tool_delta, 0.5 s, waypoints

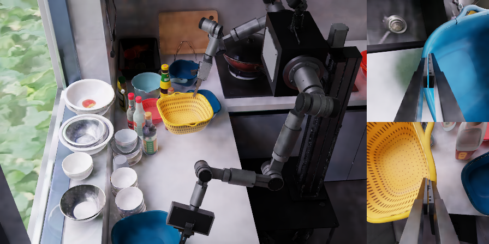R 53 1288 1633, -33 88 -33, 6 37 93, 2. L -15 1470 930, -30 84 -46, -95 -28 11, 2. Base. Camera 1569, 0 67 75, 100 0 0

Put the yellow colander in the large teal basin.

R500500500500500500498 L556472423492494512498 B500500500
